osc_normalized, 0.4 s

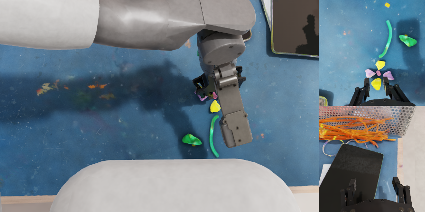R 474 -324 112, 79 23 -57, 27 -96 -1, 72. L 279 -64 50, -15 -10 -98, -27 96 -6, 28. Camera 125 10 858, 15 5 -99, 2 -100 -4

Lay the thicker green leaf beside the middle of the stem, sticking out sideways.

[0.000, 0.000, 0.000, 0.000, 0.000, 0.000, -1.00, -0.190, 0.121, 0.015, -0.138, 0.159, 0.783, 0.24]
